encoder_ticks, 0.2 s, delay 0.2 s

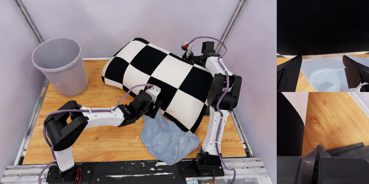R joints -9 130 110 -30 -50 -45, 563 -276 119, 52 70 -49, 81 -58 3, 0. L joints -57 105 61 14 -17 -7, 305 -85 95, 68 -54 -49, -63 -78 -2, 70. Camera -147 0 868, 57 -2 -82, -3 -100 1
1949,3532,3303,1708,1476,1535,0,1396,3247,2741,2207,1859,1963,70

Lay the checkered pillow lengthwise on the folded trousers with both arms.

1980,3472,3284,1669,1470,1557,0,1402,3232,2713,2256,1851,1955,71
